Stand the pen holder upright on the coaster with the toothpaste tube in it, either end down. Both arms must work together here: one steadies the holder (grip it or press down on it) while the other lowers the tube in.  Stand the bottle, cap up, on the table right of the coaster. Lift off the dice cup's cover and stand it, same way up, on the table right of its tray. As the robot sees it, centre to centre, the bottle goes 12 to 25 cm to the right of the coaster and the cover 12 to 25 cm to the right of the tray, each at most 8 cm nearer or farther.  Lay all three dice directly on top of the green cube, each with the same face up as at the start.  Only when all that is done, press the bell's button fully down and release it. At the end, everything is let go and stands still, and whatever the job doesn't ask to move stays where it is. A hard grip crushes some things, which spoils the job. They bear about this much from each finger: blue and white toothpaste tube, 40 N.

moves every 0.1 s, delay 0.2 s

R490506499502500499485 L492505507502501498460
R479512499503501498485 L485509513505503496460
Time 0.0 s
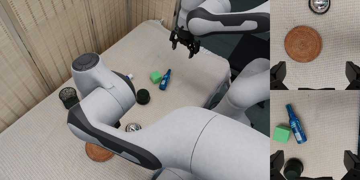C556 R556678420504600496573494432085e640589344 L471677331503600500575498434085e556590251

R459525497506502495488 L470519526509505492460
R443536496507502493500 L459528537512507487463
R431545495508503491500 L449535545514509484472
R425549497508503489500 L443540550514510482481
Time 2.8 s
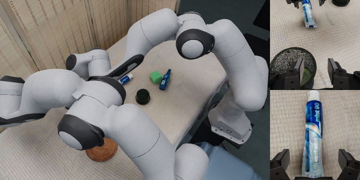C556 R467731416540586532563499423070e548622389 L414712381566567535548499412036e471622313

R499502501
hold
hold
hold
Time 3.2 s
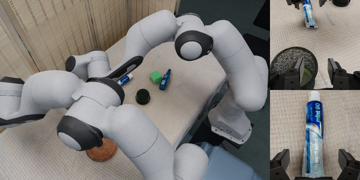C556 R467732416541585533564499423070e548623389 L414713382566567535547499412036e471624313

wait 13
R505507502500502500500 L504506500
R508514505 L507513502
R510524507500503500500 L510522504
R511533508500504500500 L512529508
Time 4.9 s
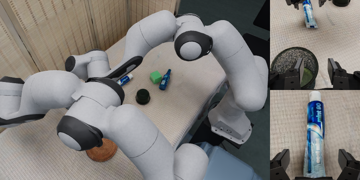C556 R467732416542585533563500422070e547624389 L414713382566566535547499412036e471624313

R506538507499503501500 L509533510
R503539505 L506534510
R499532503 L502528509
R497525502500501503500 L500522507
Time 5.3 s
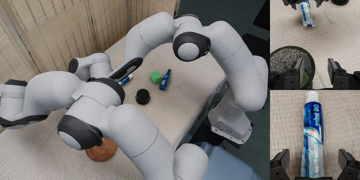C556 R471740419544584532561498421070e547626390 L418720382567566534546498411036e470625314

R496513501500501503500 L499512505
R496505500500500503500 L499505504
R496502501500500503500 L499502504
R496502501500500503500 L498502504
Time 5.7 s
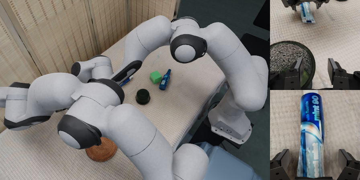C556 R471744419545584532561498421070e546629391 L418724383568565534546498411036e470627315

R496502501500500503500 L498502504
R496502501500500503500 L498502504
R496502501500500503500 L499502504
R498501501 L498502504
L500502504
L501501503
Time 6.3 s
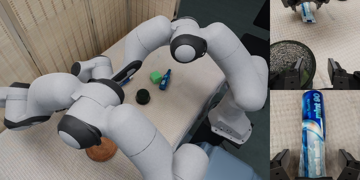C556 R470745419543585532561499421070e546629391 L418724383567566534547499412036e470627315

R502500500 L502500502
R502499499 L502499501
R502499499
R501498499
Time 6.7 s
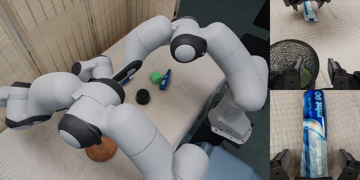C556 R470745419542585532561499421070e546628391 L418725384566567535547499412036e470626315

hold
hold
hold
hold
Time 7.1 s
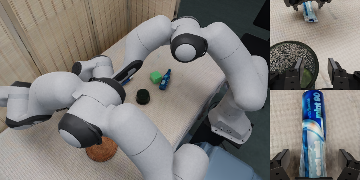C556 R470745419542585532561500421070e546628391 L418724384566567535547499412036e471626315

hold
hold
R500501500500500500460 L499501500500500500464
R500501500500500500460 L499501500500500500464
R500501500500500500460 L499501500500500500468
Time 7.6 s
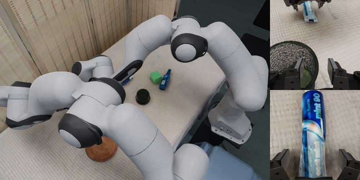C556 R470745419542585532561499421066e546628391 L418724384566567535547499412032e471626315

R499501500500500500460 L499501500500500500476
R499500500500500500460 L499501500500500500485
R499501500500500500460 L500501500500500500490
R499501500500500500460 L500501500500500500490
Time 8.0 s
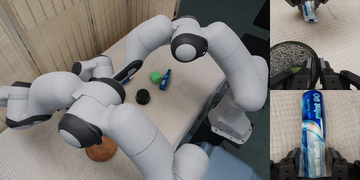C556 R471745419542585532561499421040e546628391 L418724384566567535547499412010e471626315

R499501500500500500460 L500501500500500500490
L500501500
L500501500
L500501500
L499501500
L499501500
L499501500
L499501500
L499501500
R499491500 L500490499
R499481500 L501479498
R498465493497498504490 L516477482500494500490
R497451485494495508490 L533476466500489500490
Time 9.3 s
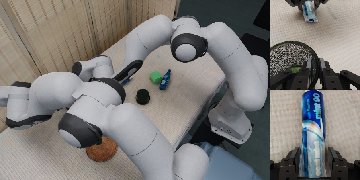C556 R470744419542585532561500421040e547626391 L418724384566567535547500412010e472624314

R496443467485488515490 L550479450500483499490
R499440451477482521490 L562482439500480499490
R504440441471479523490 L570483433500479499490
R510441439469477524490 L574484432500479500490
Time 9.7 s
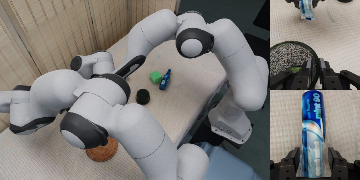C556 R463734412527593526567502426040e553618391 L424722375561567542558499418010e478613309

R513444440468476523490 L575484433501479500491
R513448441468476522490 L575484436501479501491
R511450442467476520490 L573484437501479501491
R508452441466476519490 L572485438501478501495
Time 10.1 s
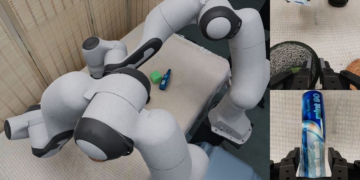C556 R460717393498600496582499443040e567603393 L441721356551567553573498432005e492596298

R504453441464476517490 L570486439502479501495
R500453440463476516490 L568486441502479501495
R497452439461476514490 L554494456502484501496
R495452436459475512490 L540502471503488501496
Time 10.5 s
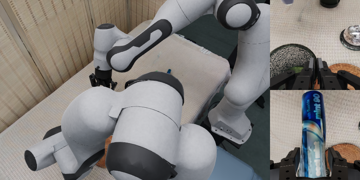C556 R460703376486591460593499463040e577598397 L458720337539568562585498448004e508586284

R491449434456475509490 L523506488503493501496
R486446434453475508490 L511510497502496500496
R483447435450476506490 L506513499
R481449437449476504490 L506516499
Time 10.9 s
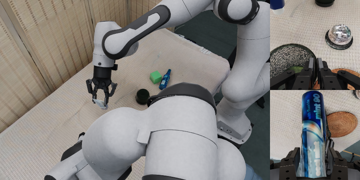C556 R461691357492571430599497486040e576604406 L466720330532567567590500457004e517583276

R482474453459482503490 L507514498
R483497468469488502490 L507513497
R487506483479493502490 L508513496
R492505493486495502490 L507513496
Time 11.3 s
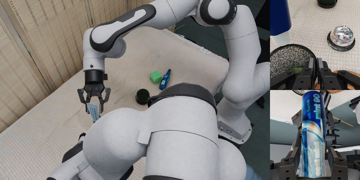C556 R457685342506542409600497505040e567618415 L466720331531566568591501458005e517583276

R496493498490496502490 L507513496
R499482501493497503490 L507513496
R500479501495497503490 L507513496
R501480500496497503490 L507513496
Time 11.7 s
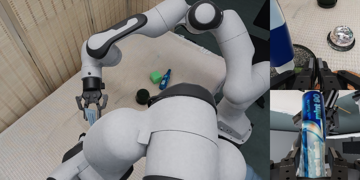C556 R456690341507534406600497507040e563627418 L466720331531566568591501458005e517583276

R502482499496497502490 L507513496
R503484499496497502490 L507512496
R503485499496497502490 L507512496
R503485499496497502490 L507512496
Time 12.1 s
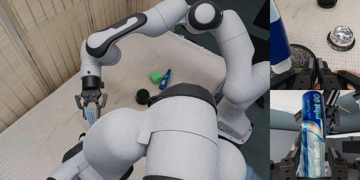C556 R455688341507534406600497507040e563627418 L466720331531566568591501458005e517583276

R501486499496498502490 L507512496
R500490499497499502490 L507512496
R500494499 L507512496
R501498500 L507512496
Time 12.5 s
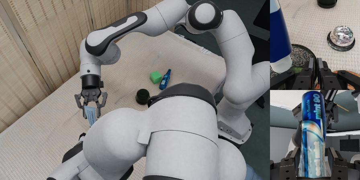C556 R456685341509531405600499509040e563627418 L466720331531566568591501458005e517583276

L507512496
L507512496
L507512496
L507512496
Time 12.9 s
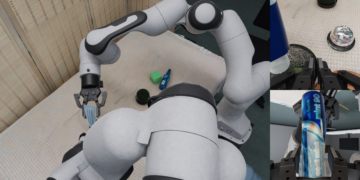C556 R456684341509530405600500509040e563627418 L466720331531566568591501458005e517583276

L507512496
L507512496
L507512496
L507512496
R501501499 L507512496
R501501499 L507512496
L507512496
L507512496
L507512496
L507512496
L507512496
R499507502 L507512496
R497514504 L507512496
R496522506 L507512496
R494529506 L507512496
R494535502 L507512496
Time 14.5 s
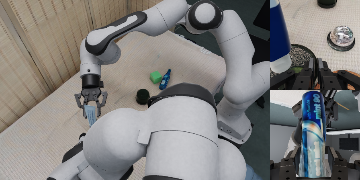C556 R456686342509531405600500509040e563627418 L466720331531566568591501458005e517583276

R494539497 L507512496
R493542493 L507512496
R492544491 L507512496
R491545490 L507512496
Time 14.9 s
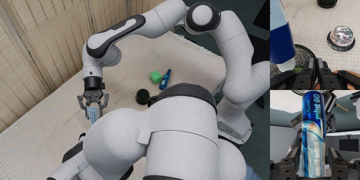C556 R457695343509530405600499510040e561630418 L466720331531566568591501458005e517583276

R490546491 L507512496
R490543492 L507512496
R489539494 L507512496
R489531496 L507512496
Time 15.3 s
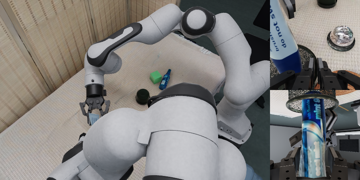C556 R457705341509529405600499509040e559634418 L466720331531566568591501458005e517583276

R488525497 L507512496
R489517498 L507512496
R490511499 L507512496
R490509499 L507512496
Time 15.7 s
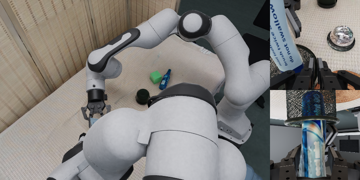C556 R457711340509529405600499509040e557638418 L466720331531566568591501458005e517583276

R490509499 L507512496
R490509499 L507512496
R491509499 L507512496
R491509499 L507512496
R491509498 L507512496
R493507498 L507512496
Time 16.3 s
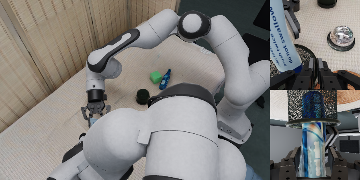C556 R457711340509530405600500509040e557639418 L466720331531566568591501458005e517583276

R495505499 L507512496
R498502500 L507512496
L507512496
R501498501 L507512496
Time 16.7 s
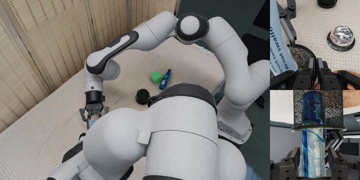C556 R455714339509530405600501510040e555640417 L466720331531566568591501458005e517583276

R502498501 L507512496
R502498501 L507512496
R502498500 L507512496
R502498500 L507512496
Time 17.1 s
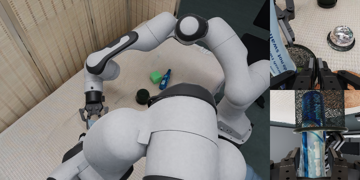C556 R454714339509530405600500509040e555641418 L466720331531566568591501458005e517583276

R502498500 L507512496
R502498500 L507512496
R502498500 L507512496
R502498500 L507512496
R502498500 L507512496
R502498501 L507512496
R503499501 L507512496
R503500500 L507512496
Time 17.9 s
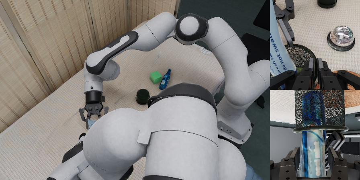C556 R454713339509530405600500509040e555641417 L466720331531566568591501458005e517583276

R503500500 L507512496
R503501500 L507512496
R503501500 L507512496
R503500500 L507512496
R502500501 L507512496
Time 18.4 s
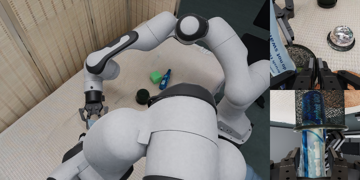C556 R454713339509530405600500509040e555641417 L466720331531566568591501458005e517583276

L507512496
L507512496
L507512496
L507512496
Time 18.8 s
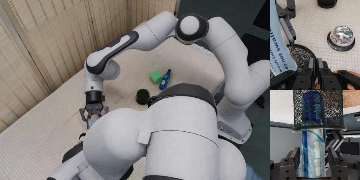C556 R455713340509530405600500509040e556640418 L466720331531566568591501458005e517583276

L507512496
L507512496
R501491501 L507512496
R501482502 L507512496
R503465504 L507512496
R504451506 L507512496
R505441507 L504506498498501499526
R506436508 L500500500498501499526
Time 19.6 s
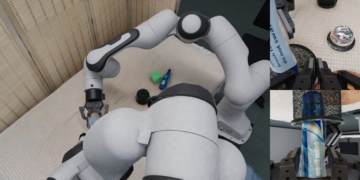C556 R456707341510531405599500510040e558637418 L466720331531566568591501458005e517583276

R505434507 L501503500498501499524
R504433505 L501504502499501499516
R508451525 L502508503499502498507
R513469545 L502511504
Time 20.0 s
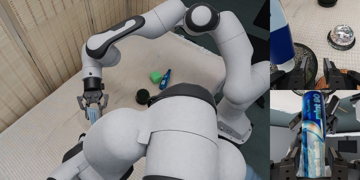C556 R457688344510532406599501511040e563628418 L466720330530567568591501459031e517583276

R517487565498502499490 L502513506
R519497576497503499490 L500513507
R516502568497502500490 L499510507
R512503556497501501490 L498507507
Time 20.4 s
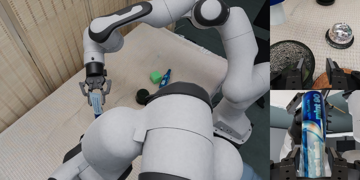C556 R462680359510533406599498510040e569622420 L467723330532567567591500458031e515584277

R505501535 L497504506
R499500521499499503490 L497503506
R495499508500499503490 L497502506
R493499503500499503490 L498502506
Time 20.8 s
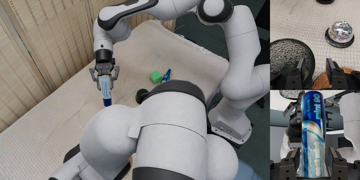C556 R468682373509531405600497508040e574622424 L467724330532567567591499458031e514584279

R493499502499499503490 L498502505
R493499502499499503490 L499502503
R493499502499499503490 L499501502
R492499502500499503490
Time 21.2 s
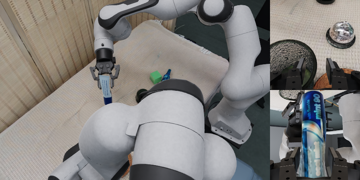C556 R468682374509531405600497508040e575622424 L467725332532567567590499457031e513584280

R493499502500499503490
R494500501
R496501500 L500498500
R498501500
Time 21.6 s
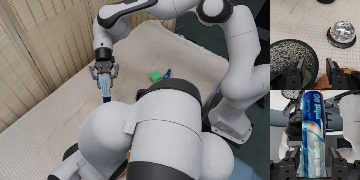C556 R467681375509531405600499509040e574622424 L467725332533567567590499457031e512584280

hold
hold
hold
hold
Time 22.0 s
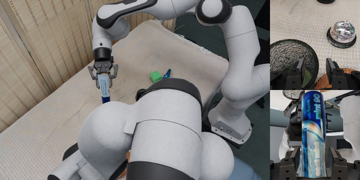C556 R466681375509531406600500510040e573623424 L467725332533567567590499457031e512584280

hold
hold
hold
hold
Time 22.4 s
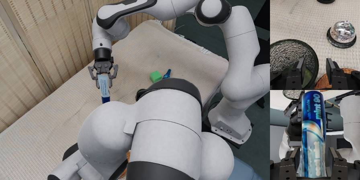C556 R466681374509531405600500510040e573623424 L466725332532567567590499457031e512584280

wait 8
L501500499500499500469
L501500499500499500469
L501500499500499500473
L502500499500500500481
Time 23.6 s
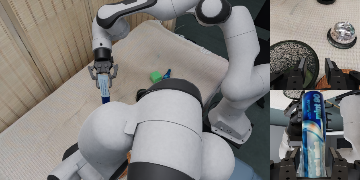C556 R466681375509531405600500510040e573623424 L466725332532567567590499457019e512584280

L502501499500500500490
L502501499500500500491
L501501499500500500491
hold
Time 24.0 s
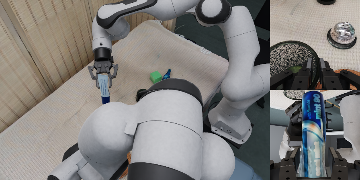C556 R466681375509531405600500510040e573623424 L467725332532567567590499457009e513584279

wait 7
L500490500
L500480500
L483476509
L467473518
L448479529
L435488536
L431498540497502498491
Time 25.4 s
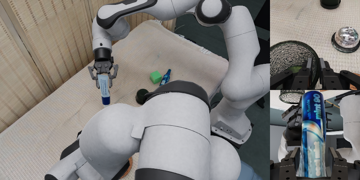C556 R466681375509531405600500510040e573623424 L461718335529565570591502459009e513584279

L431507543496503497491
L448521536496503496491
L464531528497502496491
L480533520497501496491
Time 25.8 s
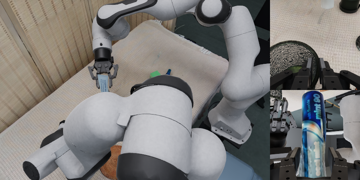C556 R466681375509531405600500510040e573623424 L443715344529567569591504458009e506587285

L488529514498501497491
L492521511
L492515510
L493507510
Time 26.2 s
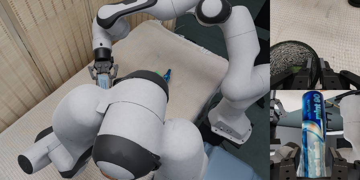C556 R466681375509531405600500510040e573623424 L439724346531567567591500458009e497591291

L494502509
L495502509
L496502508
L496502508
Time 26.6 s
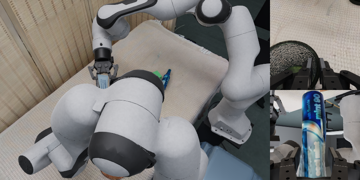C556 R466681375509531405600500510040e573623424 L439725347531567567591500458009e496592293

L496502508
L496502508
L496502508
L496502508
L497502507
L498502504
L499502502
hold
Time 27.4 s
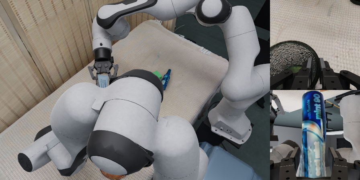C556 R466681375509531405600500510040e573623424 L438725349532567567590500457009e495592293

hold
L501502499
L501501499
L501501499
L501501499
L501501499
L501501499
L501501499
L501501499
L501501499
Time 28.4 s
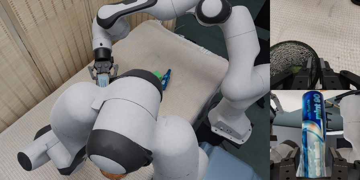C556 R466681375509531405600500509040e573623424 L438725349532567567590500457009e495593294

L501501499
L501501499
L501501499
L501501499
L501501499500500500519
L501501499500500500519
L501501499500500500518
L500499499500500500510
L498495500
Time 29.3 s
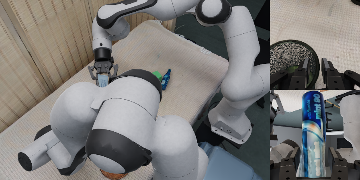C556 R466681375509531405600500509040e573623424 L438726349533567567590498457027e494593294

L498495500
L498495500
L498495500
L498495500
L498495500
L499496500
L500497499
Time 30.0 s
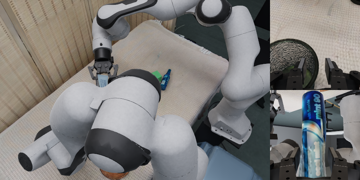C556 R466681375509531405600500509040e573623424 L438726349532567567590499457028e494593294

hold
hold
L499493493
L496485487
